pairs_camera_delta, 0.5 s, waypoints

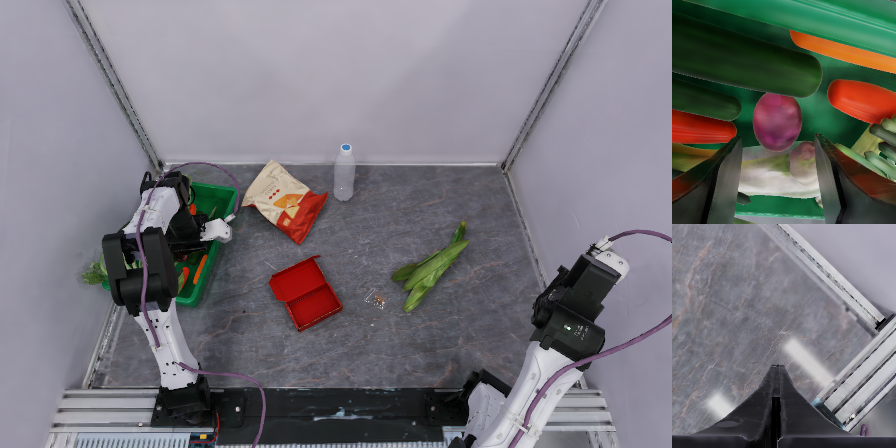R 429 154 773, 52 -9 85, 72 58 -38, 0. L -412 66 1060, -2 56 83, 15 82 -55, 47. Camera 981, 2 -56 -83

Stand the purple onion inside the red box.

R: position x=+0 y=+0 z=+1 rotation rx=+0.1 ry=-0.4 rz=+0.0 | L: position x=-7 y=+16 z=+22 rotation rx=-0.4 ry=-1.0 rz=-2.0 grip=-1
